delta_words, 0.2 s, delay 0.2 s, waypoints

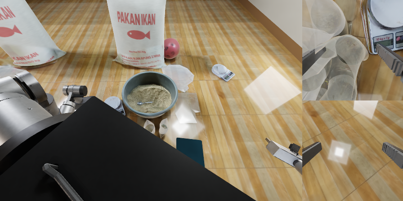R 643 687 194, 39 68 62, 82 4 -57, 92. L -434 805 478, -4 98 21, 98 0 17, 78. Base. Head 34 54. Camera 954, -1 82 57, 100 1 0

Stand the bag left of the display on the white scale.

R right 1 up 1 tipaway 0 L left 1 down 21 near 2 tipaway 0 close 1 B500500499 E499500
